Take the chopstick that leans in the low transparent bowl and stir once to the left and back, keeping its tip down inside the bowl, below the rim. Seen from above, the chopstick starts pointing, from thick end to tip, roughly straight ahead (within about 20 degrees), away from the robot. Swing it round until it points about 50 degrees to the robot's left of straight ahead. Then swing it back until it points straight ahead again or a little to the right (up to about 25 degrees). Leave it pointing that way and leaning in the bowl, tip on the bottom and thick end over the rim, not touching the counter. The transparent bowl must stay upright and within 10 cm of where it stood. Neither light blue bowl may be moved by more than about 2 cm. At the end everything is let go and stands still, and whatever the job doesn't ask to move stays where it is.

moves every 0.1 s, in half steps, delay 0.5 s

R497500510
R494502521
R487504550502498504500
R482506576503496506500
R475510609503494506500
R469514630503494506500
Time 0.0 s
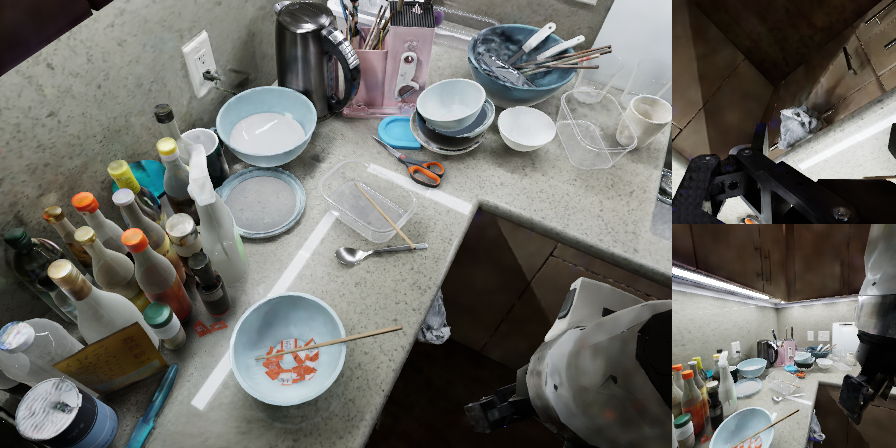C554 R555642290509598520406515470089e642543207

R461520649501492508500
R454528662501492508500
R449536672501492508500
R446544677501490508500
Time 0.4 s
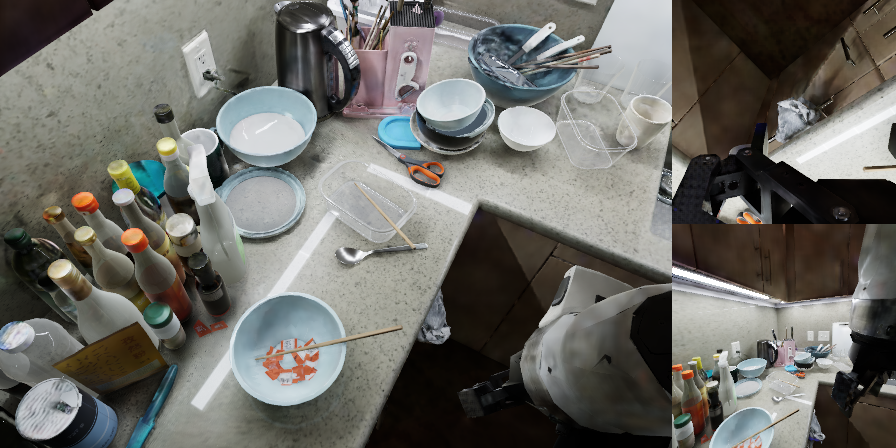C554 R553643297505597523406512470089e637540211

R442552677501490510500
R442556677499490510500
R445558669499490510500
R446558662501492510500
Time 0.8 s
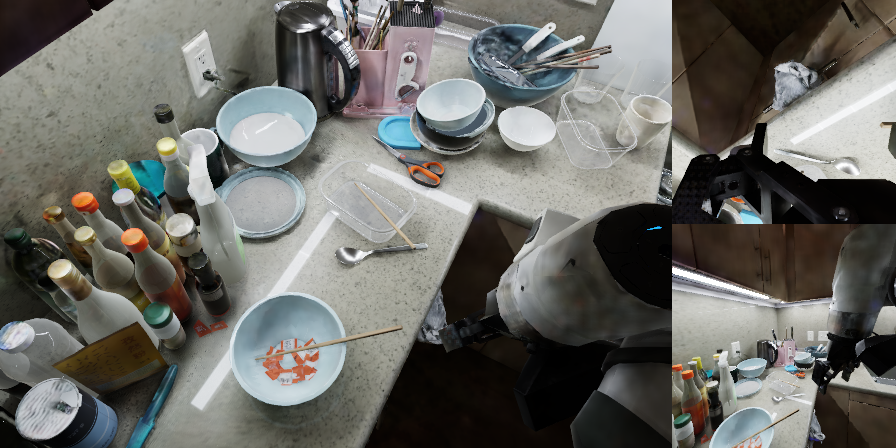C554 R549646319500596526406509467089e627536225

R453554646501492510500
R457550629503494508500
R464538600503494506500
R472526577502496504500
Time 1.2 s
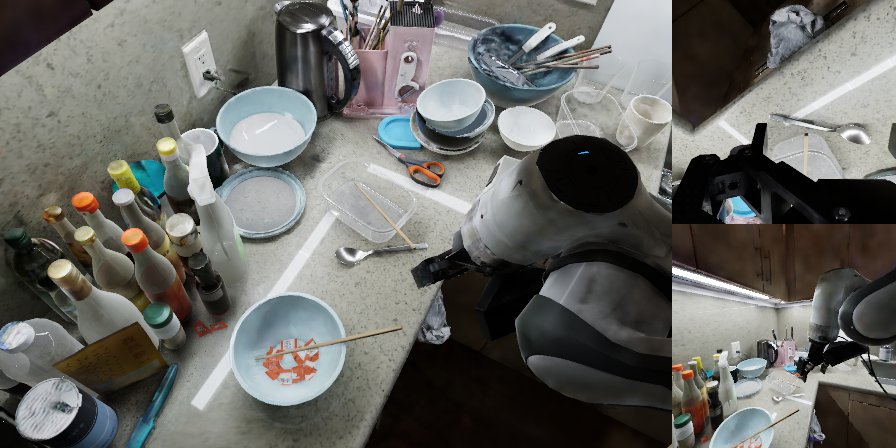C554 R543652340495596528407505465089e618535246

R479512550
R487502531
R494496521
R499494514
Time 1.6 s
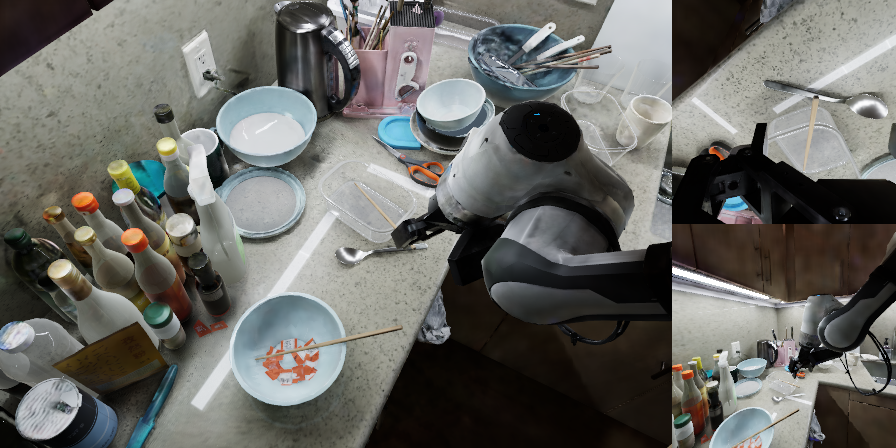C554 R538661361489595528408501461089e613539268

R499494512
R501494512
R501496510
R501498508
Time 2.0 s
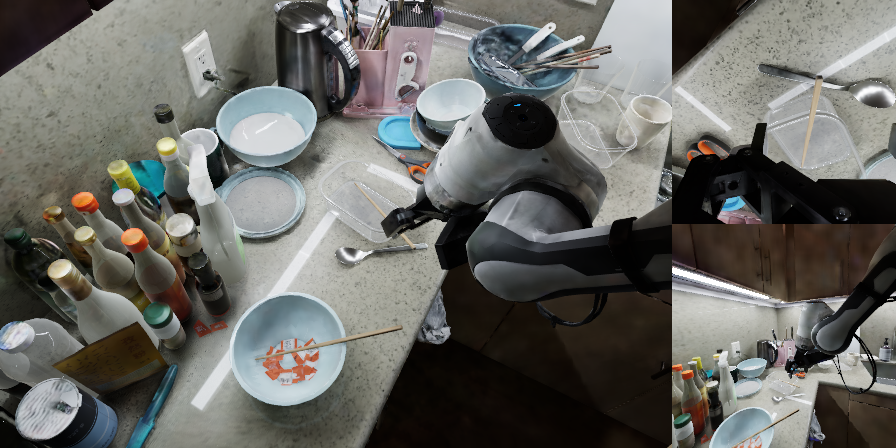C554 R535663366487595528408499461089e612542275

R500500504
hold
hold
hold
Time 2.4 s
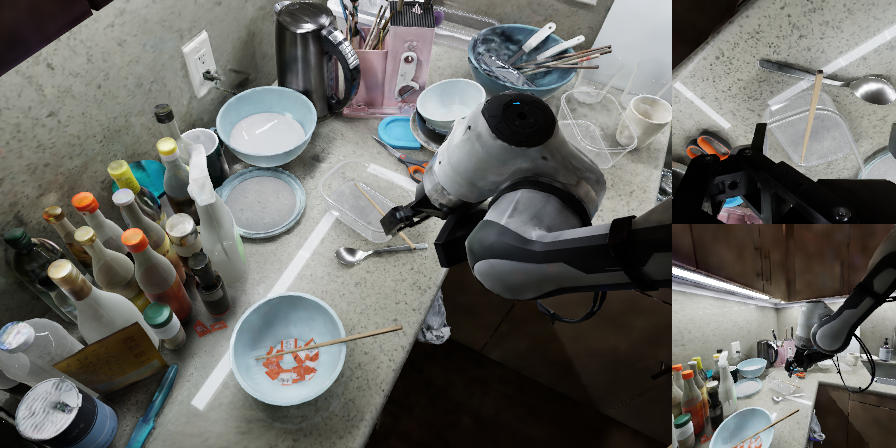C554 R535662367487595529408500460089e612542275

hold
hold
R498514500498500500491
R496528500498500498491
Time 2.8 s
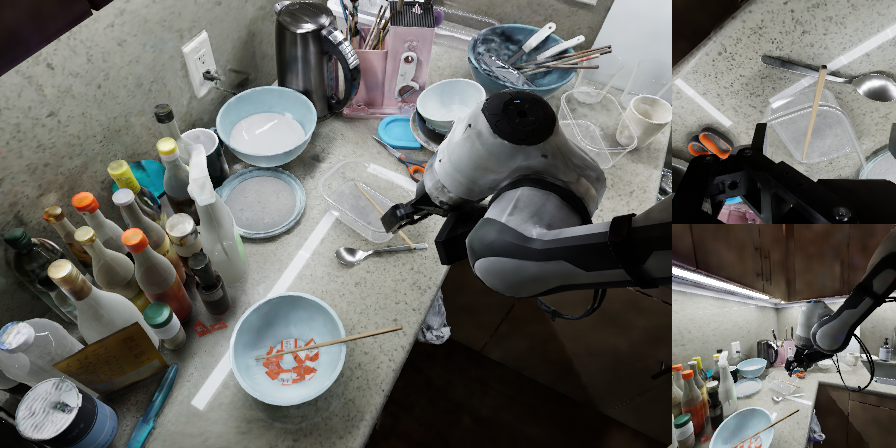C554 R535662368487595529408500460089e612542276

R492548503496500498484
R488560505494500499491
R485570508492500499485
R483574510492500499491
R485572510494500499484
R485566512494500499490
R487552509496500500485
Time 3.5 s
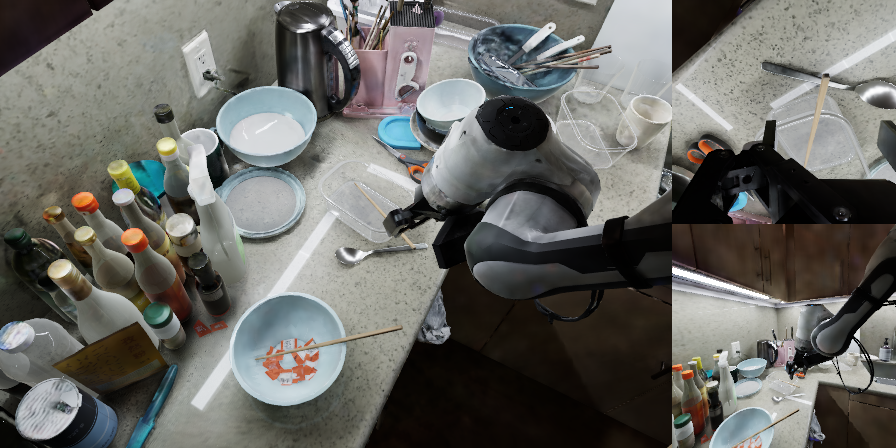C554 R535667367489596527408501460069e611544279

R489538509498500500491
R490520505500500500460
R494506501500500502460
R496498496500500502462
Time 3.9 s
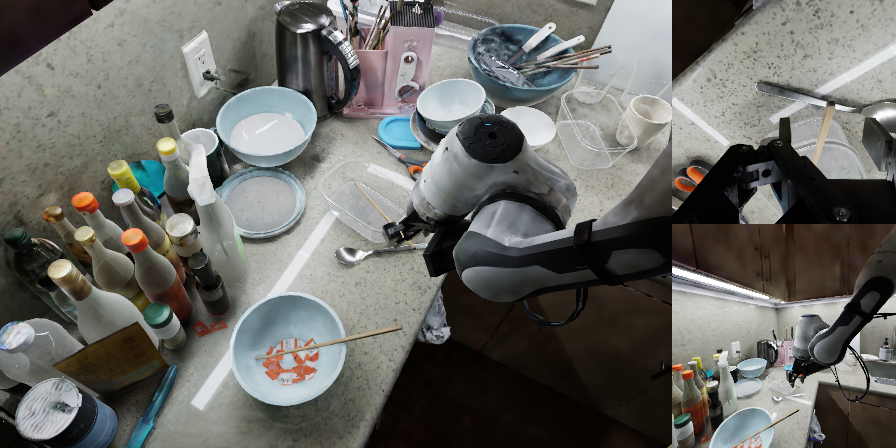C554 R534677368491597524408501460054e608548285

R497494494500500502472
R499494492500500502481
R501494490500500502491
R501490490500500502495
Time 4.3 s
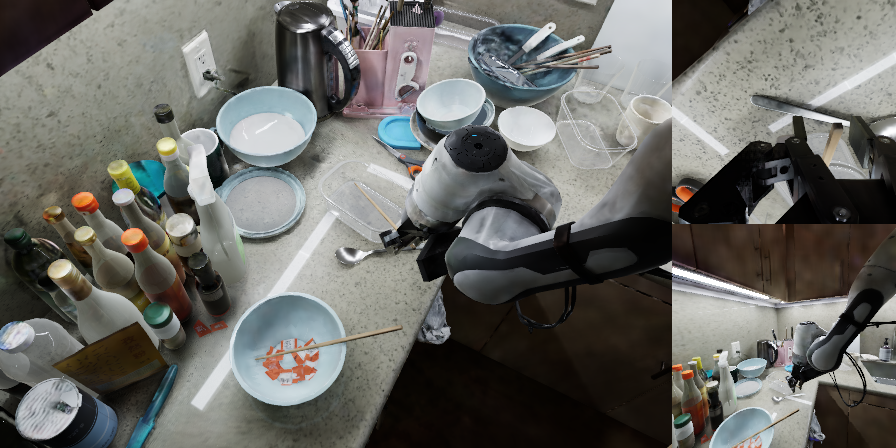C554 R534683369491597522408500460029e607552289

R503488488500500502495
R503480486500500502495
R503474486
R505470485
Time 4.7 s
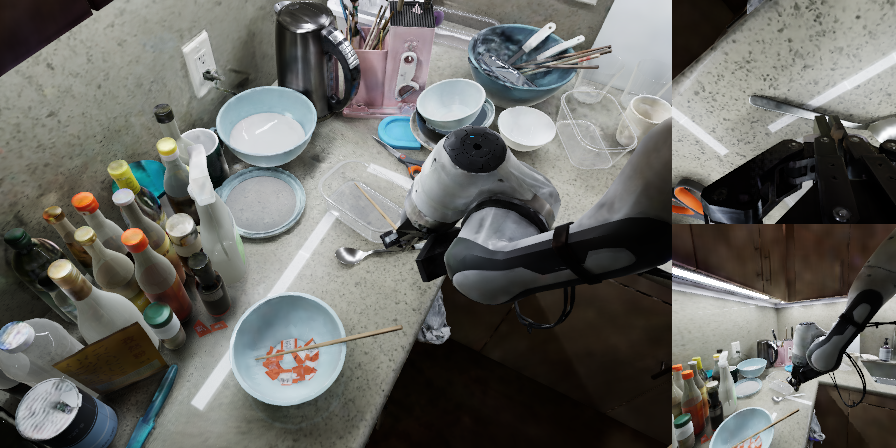C554 R534683369491597522408500460005e606552289

R504466483
R504470481
R506476481
R508482479
R510486479
R510486479
R510486479
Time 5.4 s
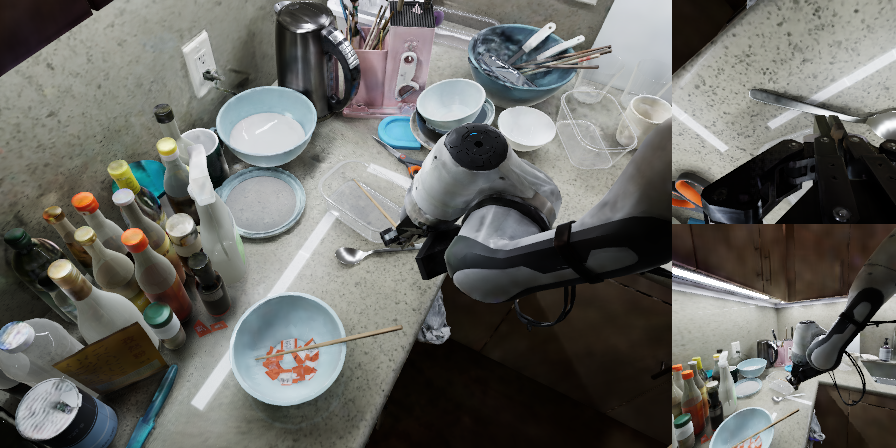C554 R533681370490597523408500460005e607551289

R510486481
R511490487
R509494491
R506498497
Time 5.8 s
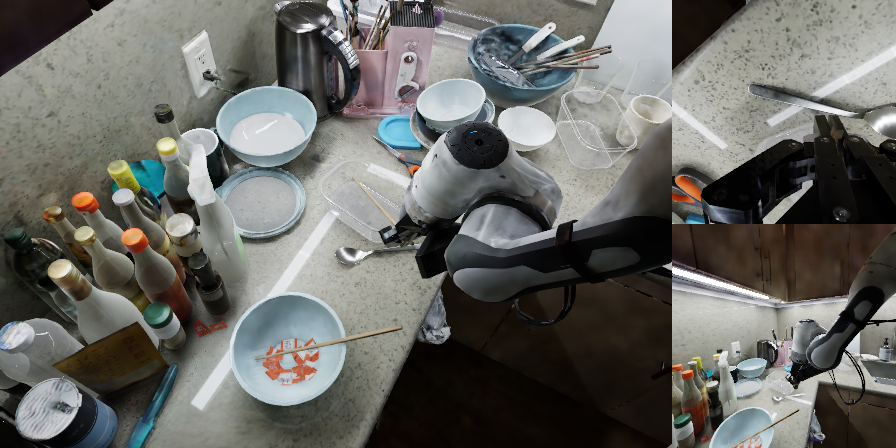C554 R533681369490597523408500461005e607551288

hold
hold
R498502502
R496502502
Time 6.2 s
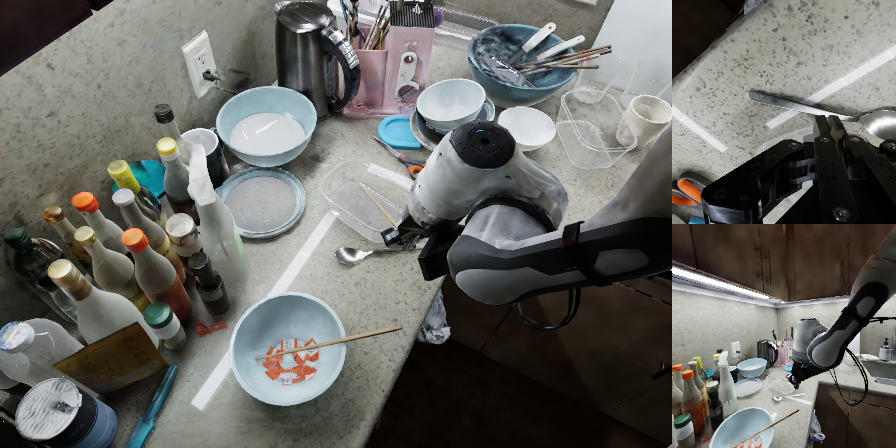C554 R534679367490597522408499461005e608549286

R496502502
R496502502
R496502502
R498502502
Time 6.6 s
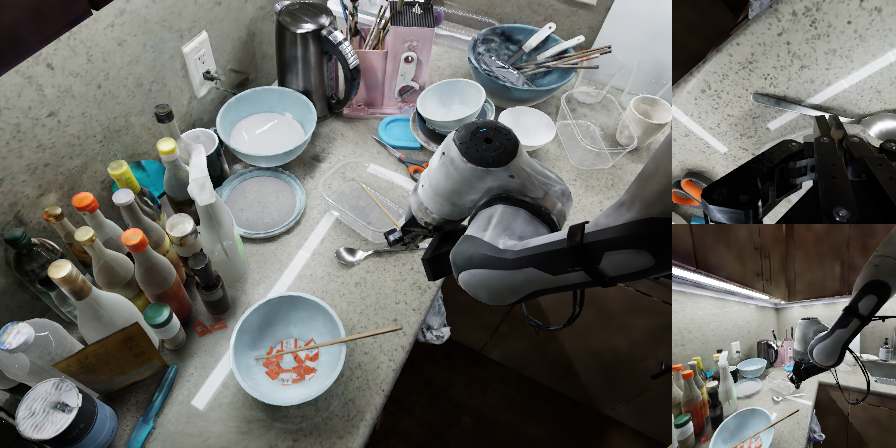C554 R534679367490597522408500460005e608549286

R498502502
R498502502
R506500503500494500495
R514496503500490498495
R533492509498478498495
R549486511496466498495
R565484523496454496495
R576480532495444494495
R577480544495436494495
R572480555497432494495
R560482570500428496495
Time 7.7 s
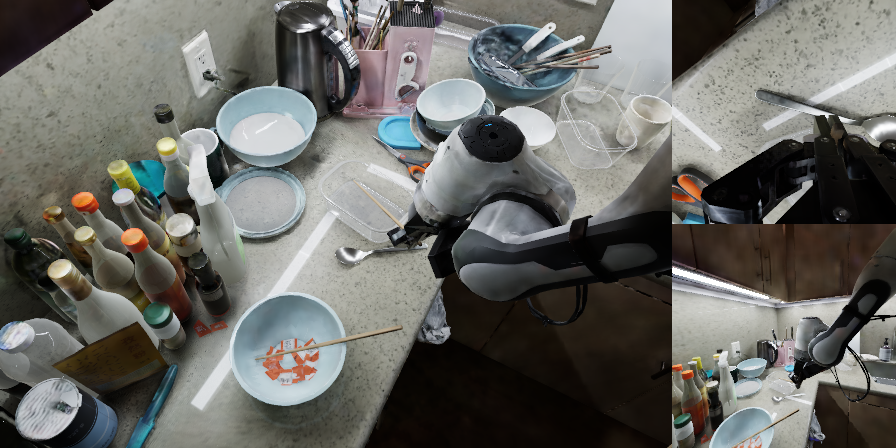C554 R537678368489597519412499452005e611549286

R545490582500426498495
R527500588498428502495
R514506593496432504495
R501510590496440504495
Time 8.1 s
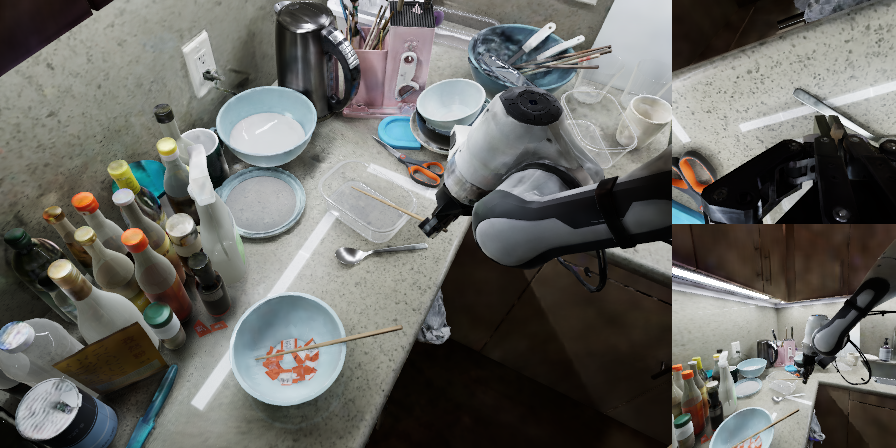C554 R549676374487598513431500427005e618549289

R493512587498446504495
R487512572500460504495
R488512560500470502495
R492512541502482500495
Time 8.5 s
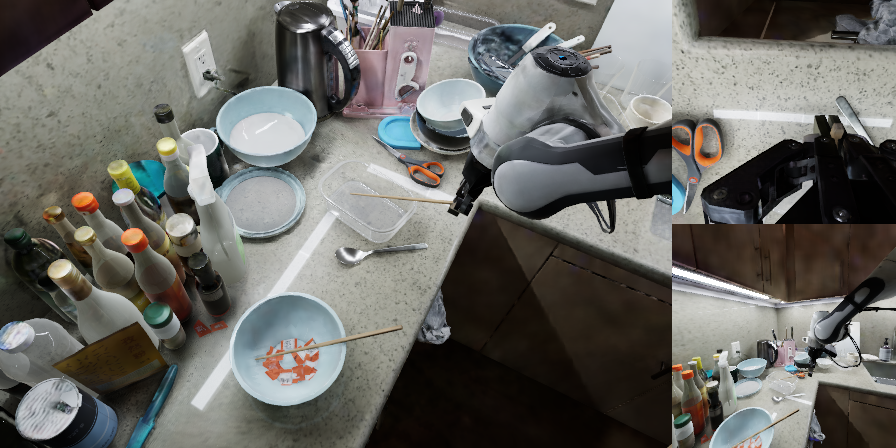C554 R558673384486599507463501407005e624552294

R495510531502490500495
R499510514504500500495
R500508504504506500495
R503508486506518499495
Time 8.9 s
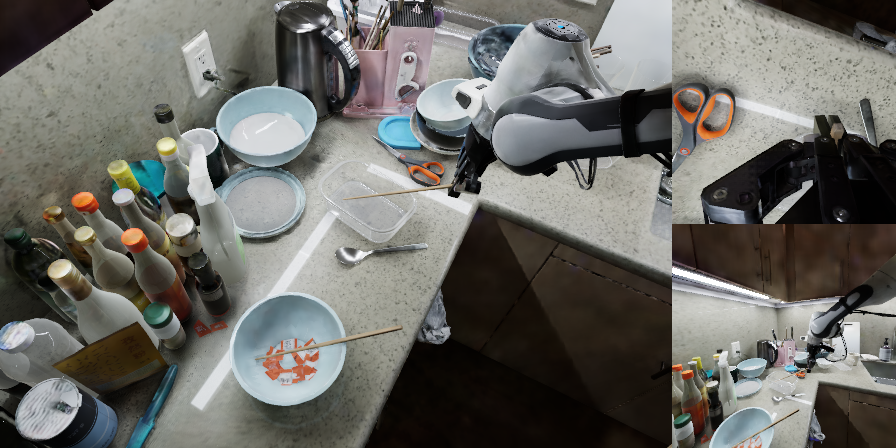C554 R558673393483598502484499401005e627557301

R503508468508530499495
R500506446508544499495
R499500430510552499495
R493492416508560499495
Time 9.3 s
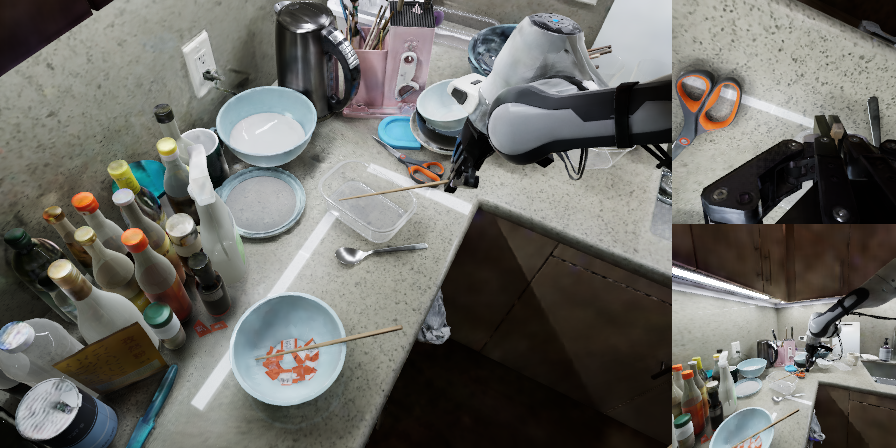C554 R556674395481598500489498401005e628560303

R487488409508566497495
R478488408506572497495
R471486413506576497495
R460486424506576497495
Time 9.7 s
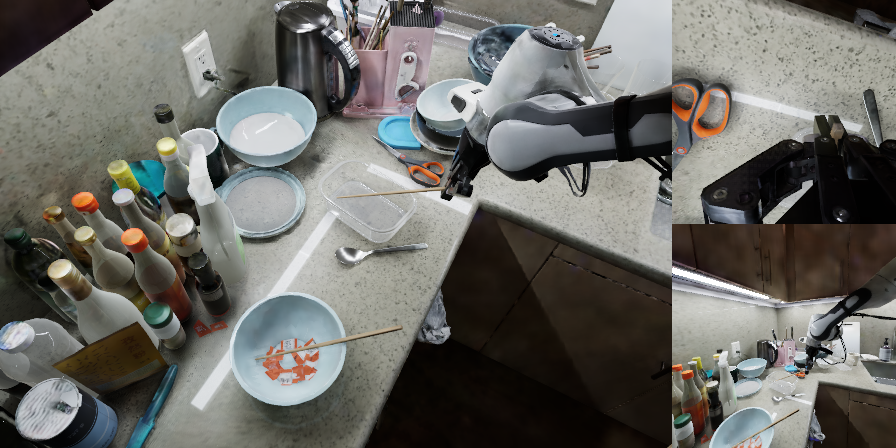C554 R554676390480598504473498404005e626557300

R453484434506574497495
R448486449508570499495
R446490463510566499495
R452500479510558501495
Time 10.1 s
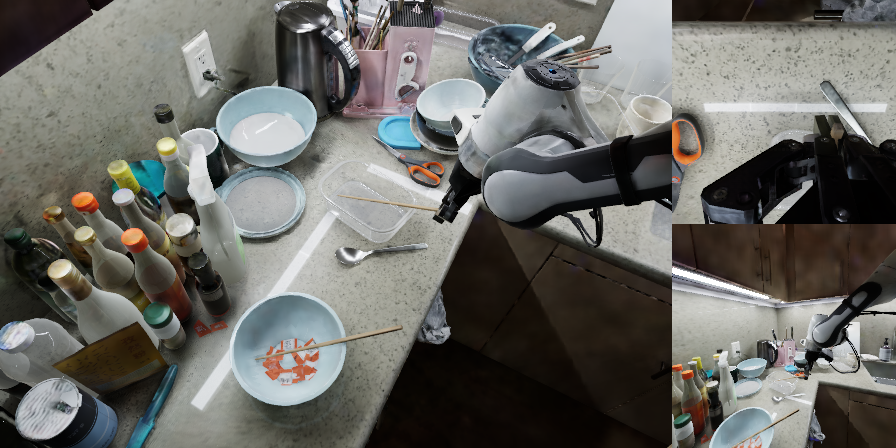C554 R548676376482598509444497417005e621551292

R455508489510552501495
R466512502510540503495
R471516513510530503495
R480516520510518503495
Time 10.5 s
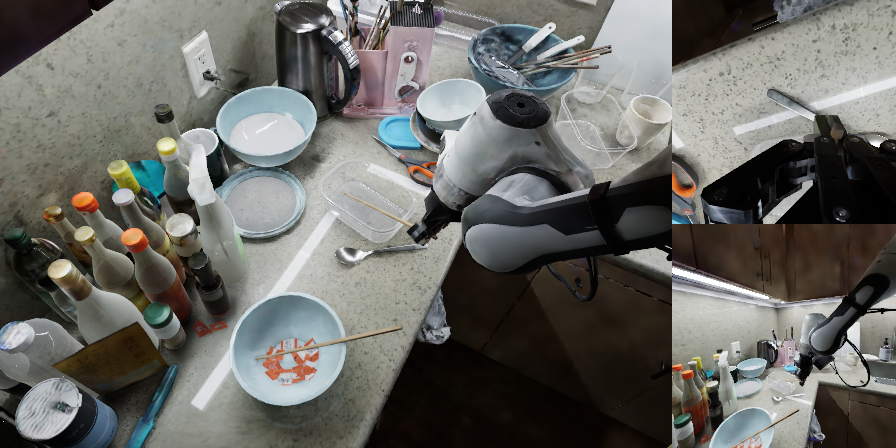C554 R538676366488598513419498442005e613548286

R486518524508510503495
R490514521504506500495
R492512519502504498495
R492508517
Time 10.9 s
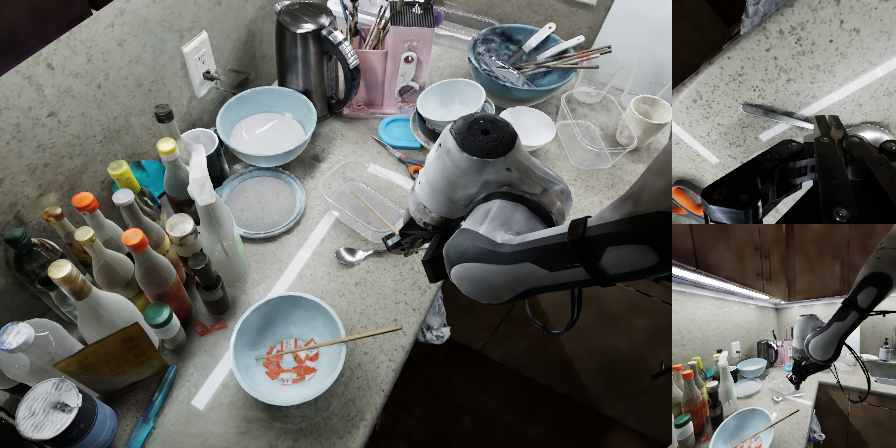C554 R532677362491598517408499461005e608548284

R493506515
R493506513
R495506511
R497506508
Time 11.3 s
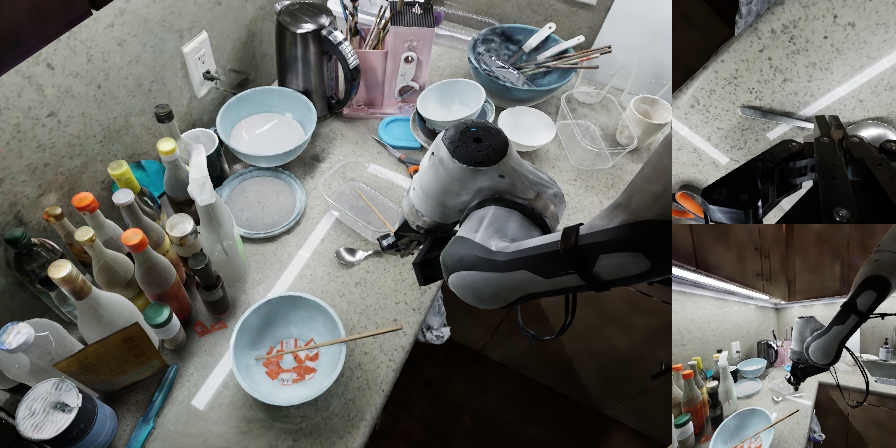C554 R532678362491598518407499464005e607548284

R499506506
R501504506
R500500504
hold
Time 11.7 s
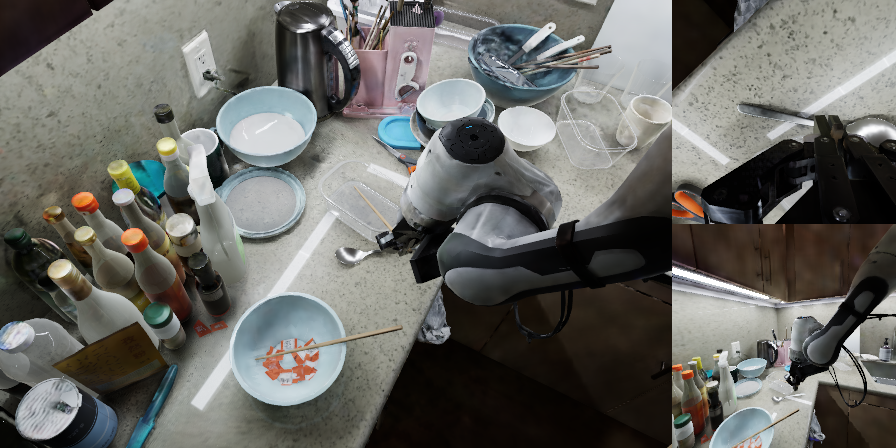C554 R531678364492598518407499464005e606549285

hold
hold
hold
hold
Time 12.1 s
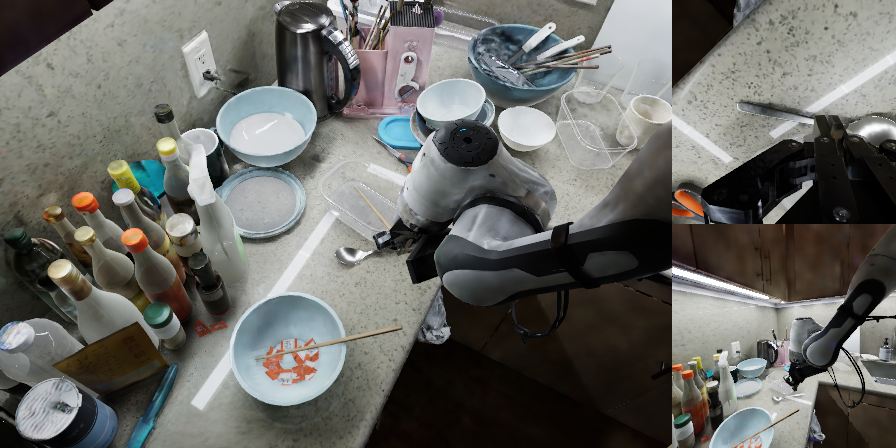C554 R531679364493598519406500465005e606550286

R502498498500500500525
R502498498500500500525
R502496498500500500538
R502494498500500500528
R502480496502500500534
R501466494504500502525
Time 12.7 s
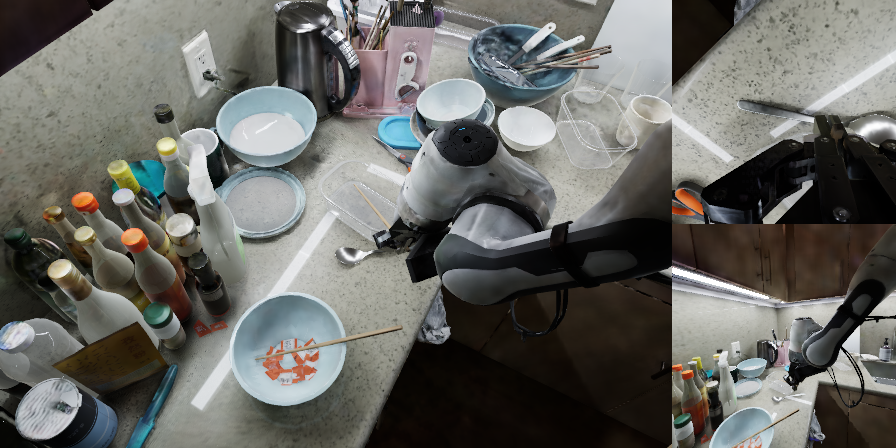C554 R531679365493598519406500465007e606550286

R503438492506500503531
R507416487510500503522
R510402479510500503527
R515400470510500503518
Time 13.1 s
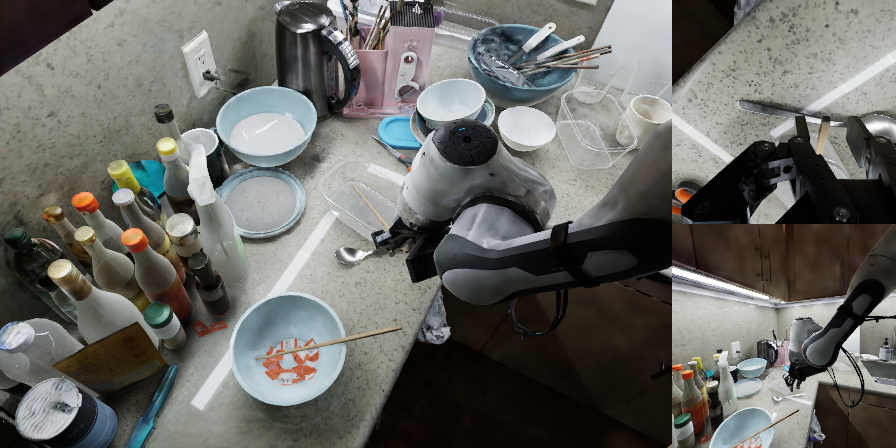C554 R531679365493598519406500465044e606549285

R517418468506500503510
R519436470504502504500
R519464474
R516484478
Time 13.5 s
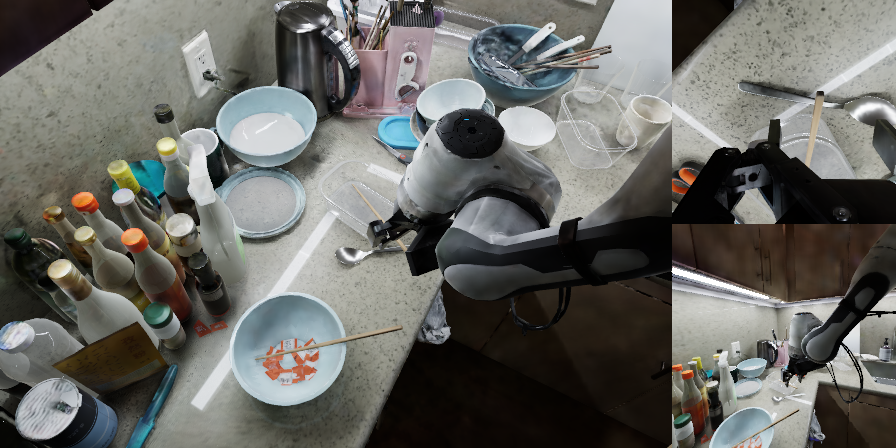C554 R529672366491597523406500465074e607547282

R514496480
R510500483
R509498485
R509496487
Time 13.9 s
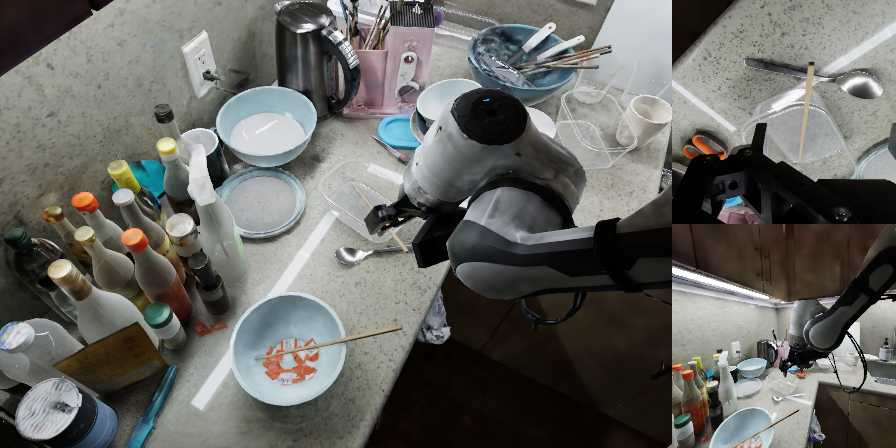C554 R530660365490595529406501465089e609543274

R507496489
R507494493
R504496496
hold
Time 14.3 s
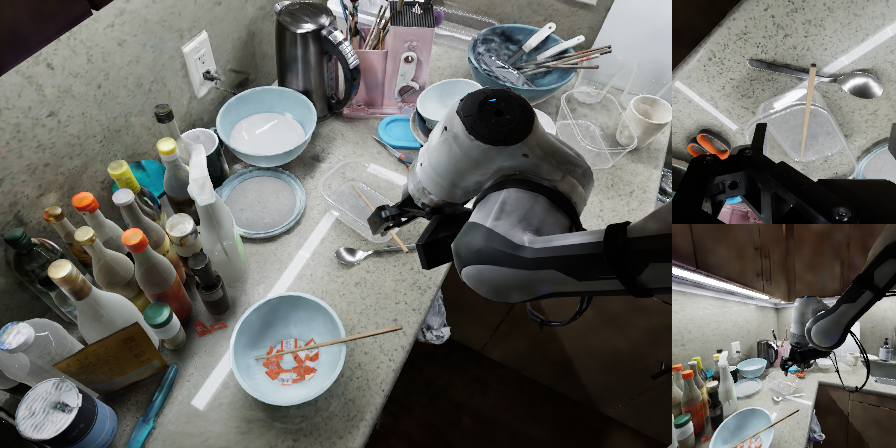C554 R531659364491595529406501465089e610541272

hold
R496502502
R496502502
R496502504
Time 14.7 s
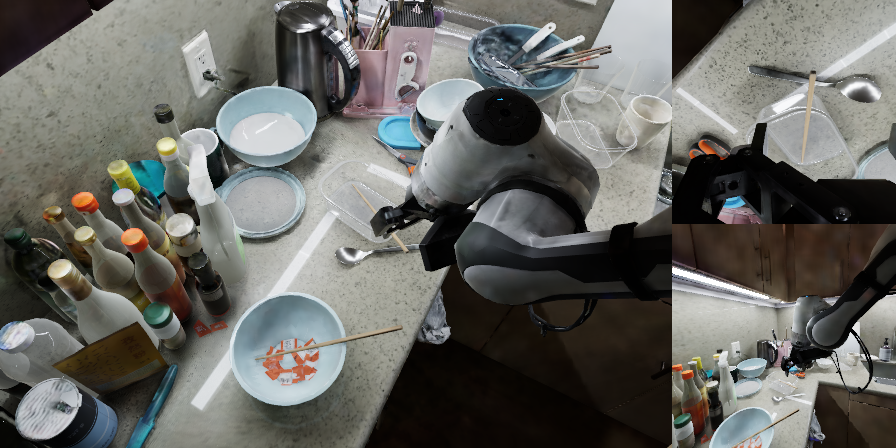C554 R532658362490596528406500466089e611541271

R496502504
R496502502
R496502502
R498502502
R498504502
R498504502
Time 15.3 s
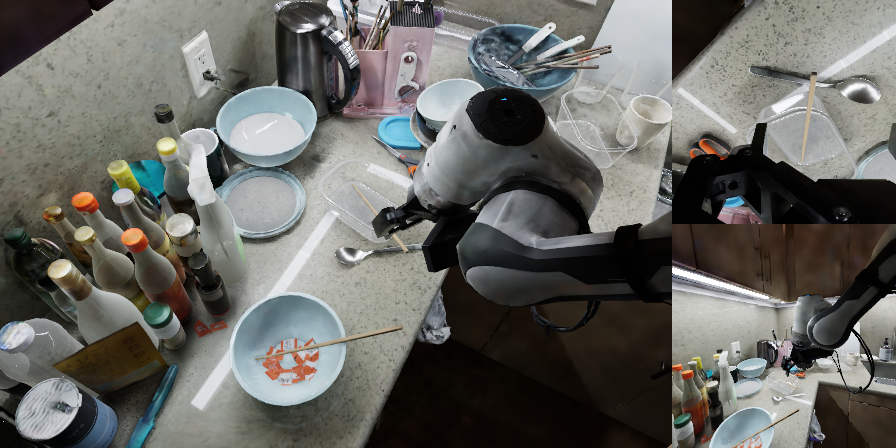C554 R532658362490596528406500465089e611541271

R498504502
hold
hold
hold
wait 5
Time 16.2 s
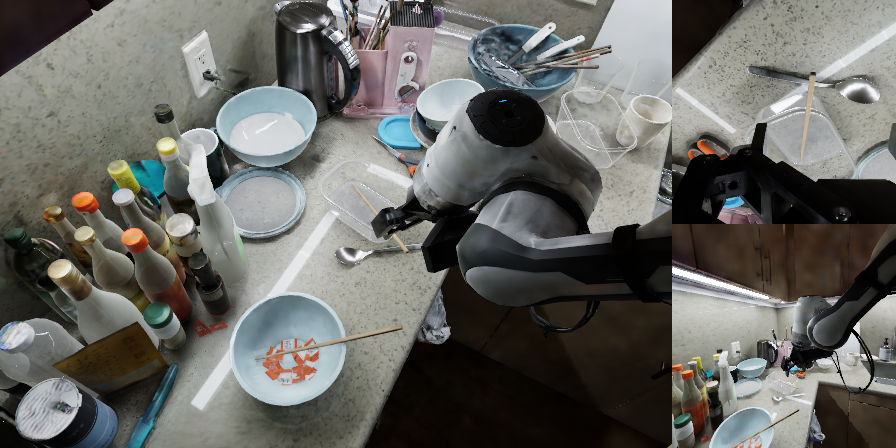C554 R532659362490596528406500465089e611541271

done
